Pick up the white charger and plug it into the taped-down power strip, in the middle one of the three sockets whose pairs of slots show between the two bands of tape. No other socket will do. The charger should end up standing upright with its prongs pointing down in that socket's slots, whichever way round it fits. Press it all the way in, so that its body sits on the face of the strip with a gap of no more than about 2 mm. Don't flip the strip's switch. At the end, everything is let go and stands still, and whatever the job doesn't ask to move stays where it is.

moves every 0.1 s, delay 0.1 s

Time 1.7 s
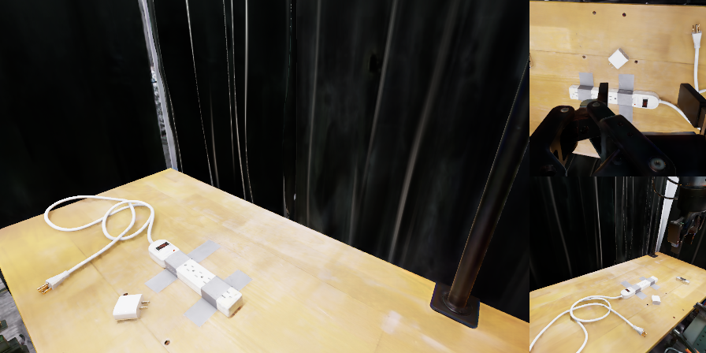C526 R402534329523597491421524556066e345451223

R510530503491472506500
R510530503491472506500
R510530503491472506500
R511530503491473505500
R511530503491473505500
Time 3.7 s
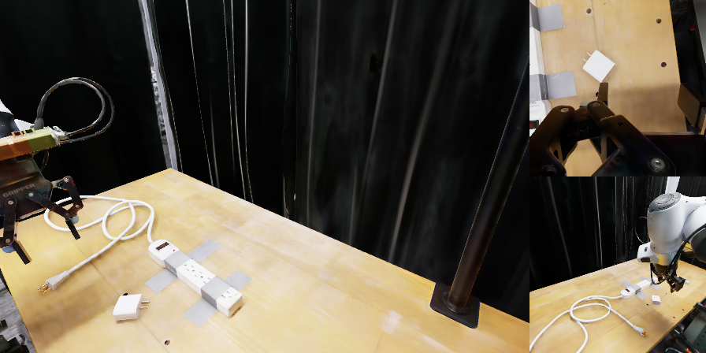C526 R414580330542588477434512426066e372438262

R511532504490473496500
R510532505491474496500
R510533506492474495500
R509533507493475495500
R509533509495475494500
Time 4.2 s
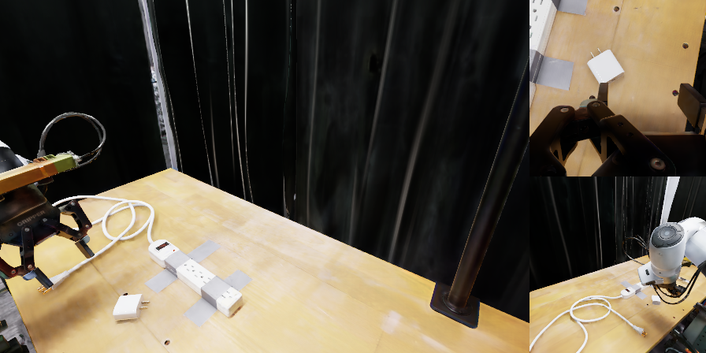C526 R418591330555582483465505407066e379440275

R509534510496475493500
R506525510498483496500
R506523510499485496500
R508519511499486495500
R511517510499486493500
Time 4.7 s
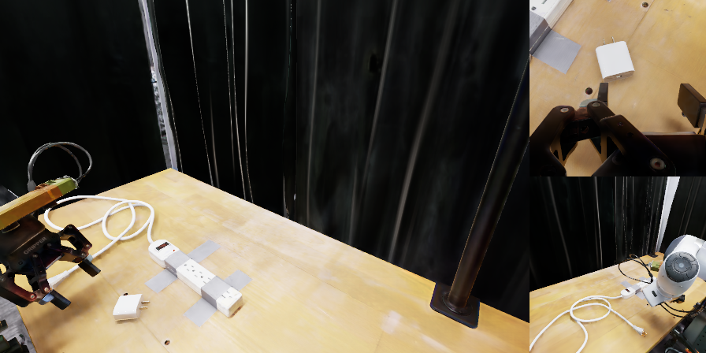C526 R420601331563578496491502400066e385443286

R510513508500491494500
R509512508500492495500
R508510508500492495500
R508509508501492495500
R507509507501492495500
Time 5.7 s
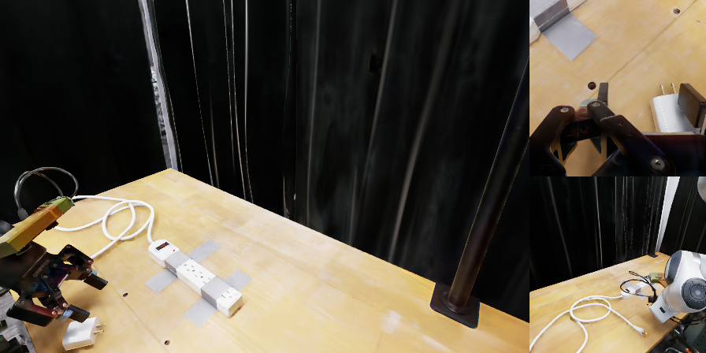C526 R422609331569572507512499401066e391449296

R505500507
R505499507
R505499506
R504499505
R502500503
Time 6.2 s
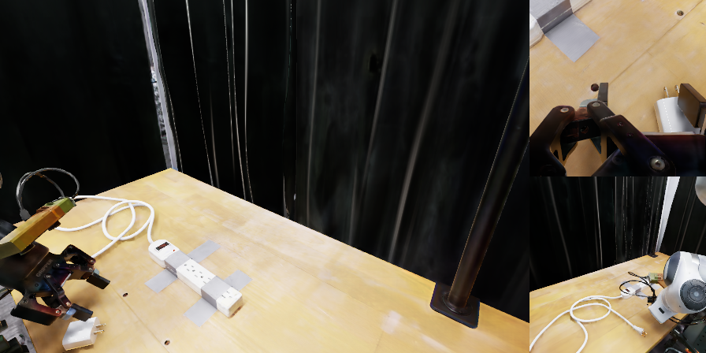C526 R423609332570571508512499401066e391449297

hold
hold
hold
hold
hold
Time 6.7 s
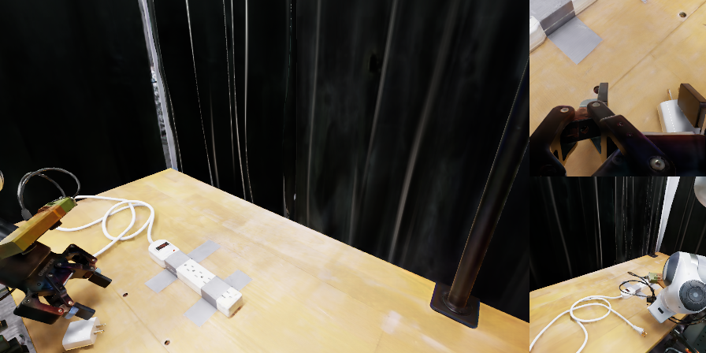C526 R423609333570571509513500401066e390449296

R490490490500497500500
R481480481500495500500
R472478472500492500500
R469477468501492500500
R471479469502493500500
R479482476502495500500
R485491481501496500500
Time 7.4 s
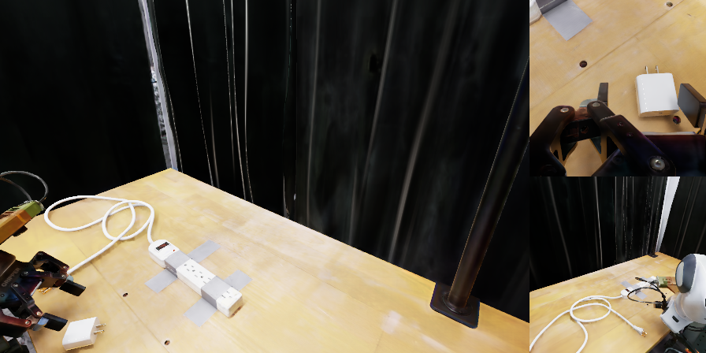C526 R414606325569571514521499402066e385446292

R488497485501497500500
R489502487
R491504489501498500500
R492505490
R493506490500498500500
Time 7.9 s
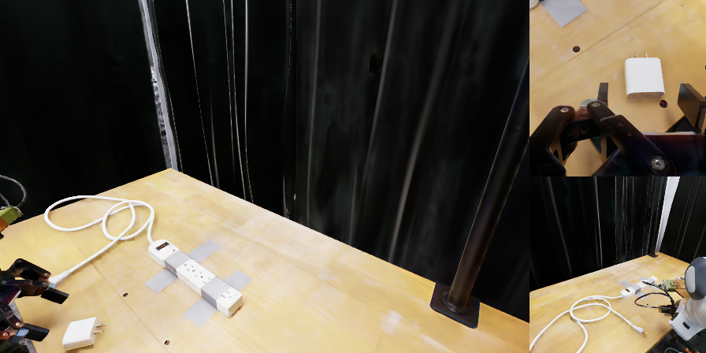C526 R411606321569571517523500403066e383445291

R493506490
R493506490500498500500
R494505491
R495503492
R497501494
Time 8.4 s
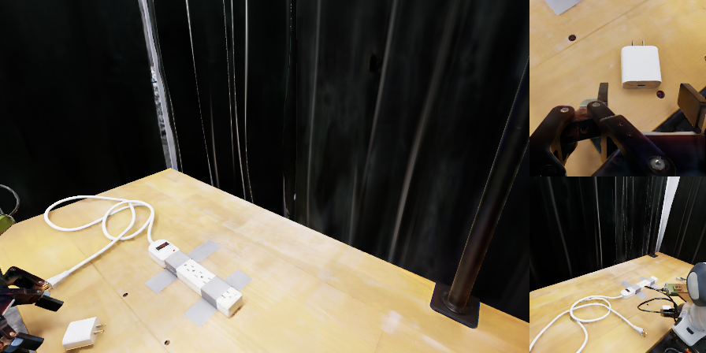C526 R409609320568571518525500403066e384447294

R498500495
R498499496
R498498496
R499498496
R500498496
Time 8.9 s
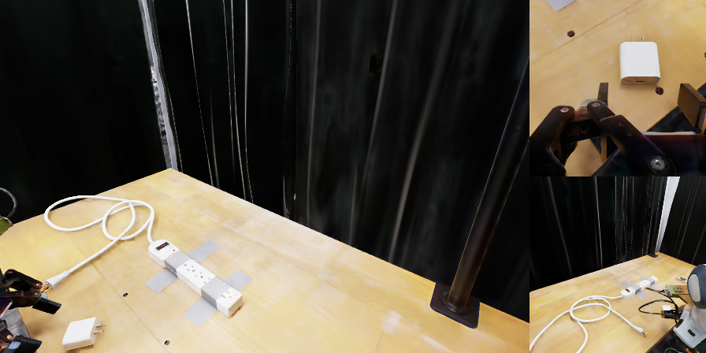C526 R409609319568571518525500403066e384447295

R501498498
R501498499
R502498500
R502498500
R502498500
R501498500
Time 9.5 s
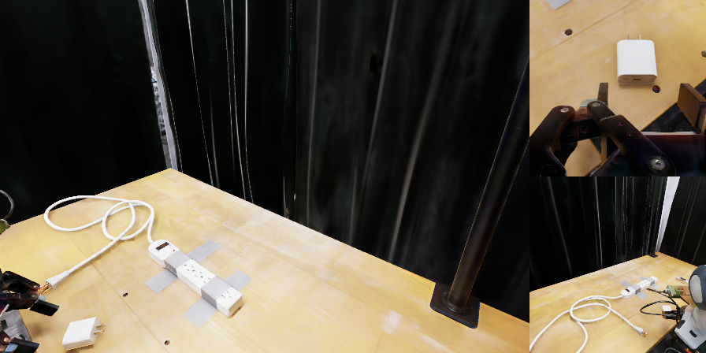C526 R409609318568571518525500403066e384447295

R500498501
hold
hold
hold
hold
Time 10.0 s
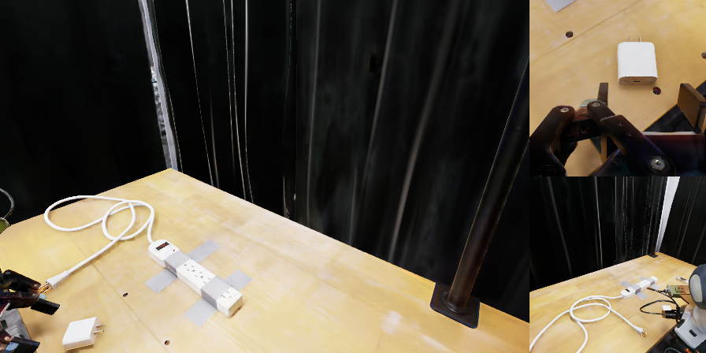C526 R409609319568571518525501403066e384447294

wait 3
R508507502
R515512504499499500500
R520515506
R517516505
R515518505
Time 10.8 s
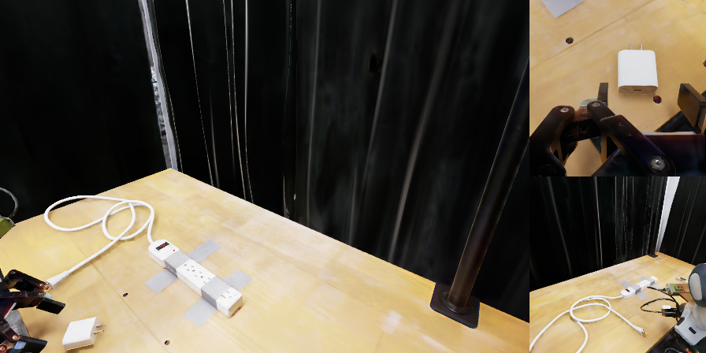C526 R412609319568570519527501404066e385447294

R513519506
R513519506
R512519505
R512518505
R511518504
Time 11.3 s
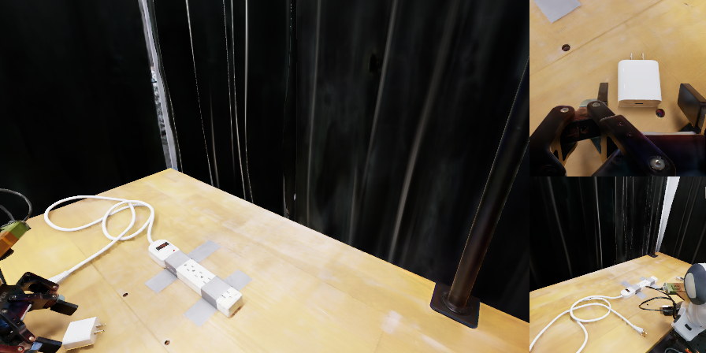C526 R416612320568570519527500404066e389449297

R511517504
R510517504
R508515503
R505514503
R504512502
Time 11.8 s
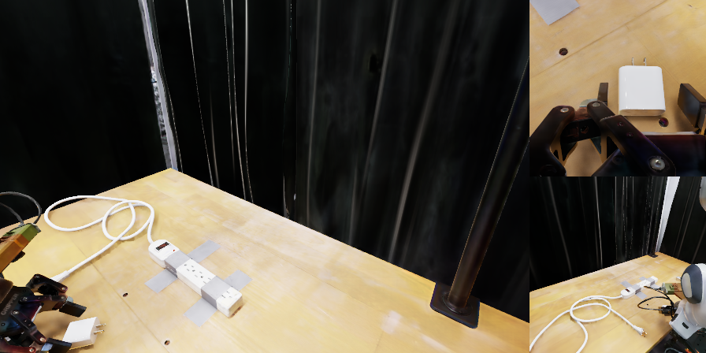C526 R418613321568571519527499404066e392451299

R503511502
R504511502
R504511502
R503510501
R501508501
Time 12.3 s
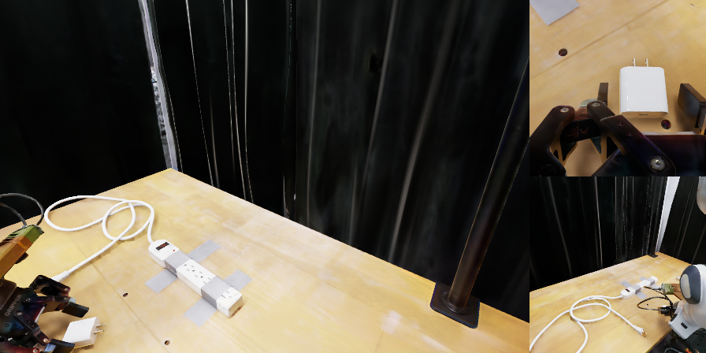C526 R419615321568571519526500404066e393452301

R500505501
hold
hold
R500497500
R500497500
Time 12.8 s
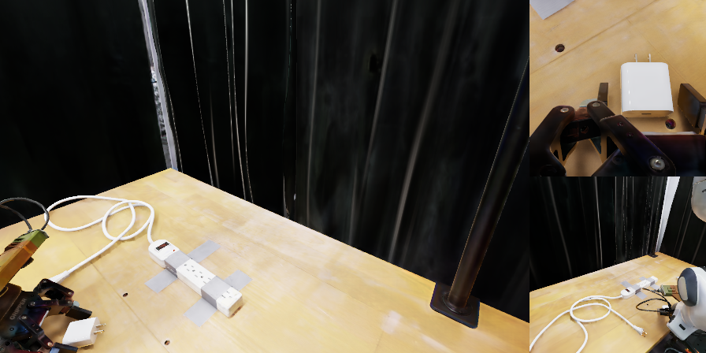C526 R419617321568571518526500403066e394454303

R500497500
R500497500
R500497500
R500497500
R500497500
R500497500
R500497500500500500460
R500497499500500500460
R500497499500500500460
R499498498500500500460
R499499498500500500460
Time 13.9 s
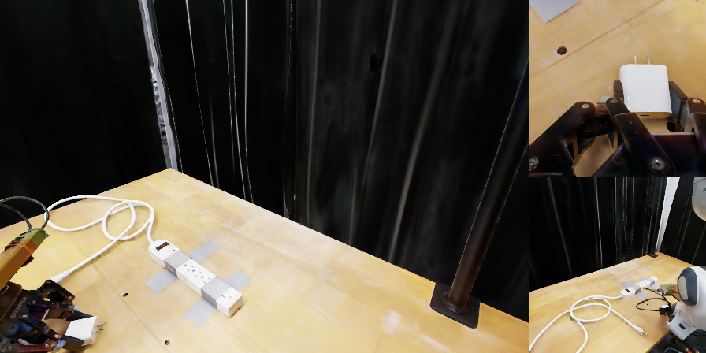C526 R419616322568571518526500403042e394454303

R499500499500500500460
R499500499500500500460
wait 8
R501478501499503505490
R503456502498506509490
R511451506498509516490
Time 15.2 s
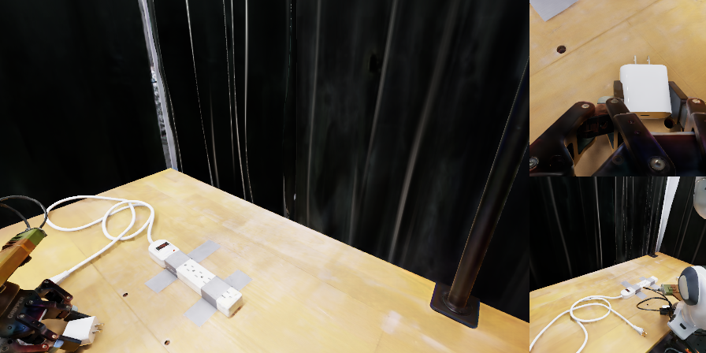C526 R418615321566573516524500403042e392451298

R521452511499511519490
R528461512499512522490
R529471512499512523490
R529478517499512524490
R528483520499512525490
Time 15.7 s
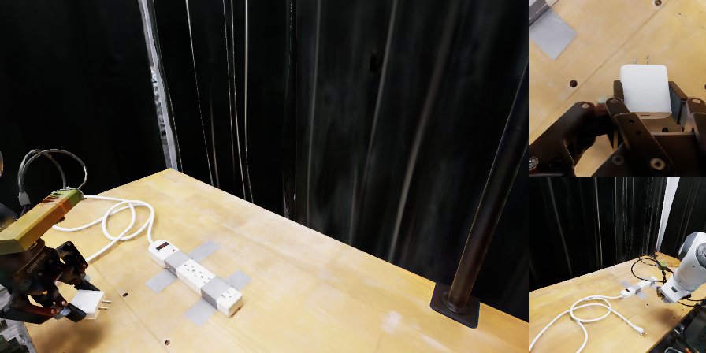C526 R425600325546588505507502400042e388441278

R529486522500511525490
R530488522501511525490
R531490522503511525490
R533490522504511526490
R535491523505512528490
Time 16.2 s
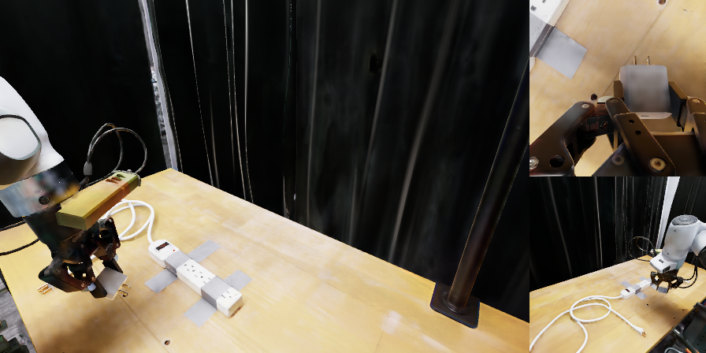C526 R433596331522598499491501400042e389440274

R537492524506513530490
R538494525507514532490e526510517
R536497527508515535490e535514520
R534502531510515536490e546518524
R532506535512514536490e555523526
